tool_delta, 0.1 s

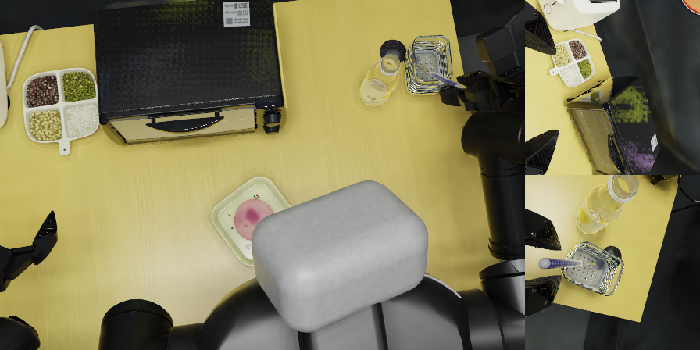R 375 1189 397, -23 87 45, 89 0 45, 32. L -394 1045 145, 22 57 80, 96 4 -29, 92. Camera 1339, 0 98 18, 100 0 0

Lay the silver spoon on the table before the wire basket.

R500501503500500500468
